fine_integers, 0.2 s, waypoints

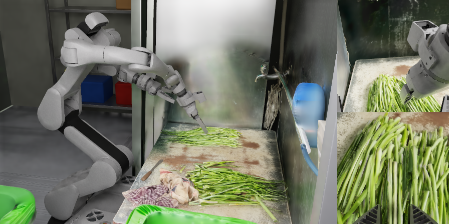R 523 220 57, 47 21 -85, 42 -91 0, 33. L 344 267 205, 94 2 -34, 1 -100 -2, 118. Camera 978 -1605 840, -32 88 -34, 94 34 0
52285,22019,5740,-28543,-6265,-7999,3250,34356,26711,20506,-25538,-6,-17938,11846

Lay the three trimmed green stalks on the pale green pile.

51898,20473,10077,-28577,-6264,-7915,6161,34356,26710,20506,-25538,-6,-17938,11846
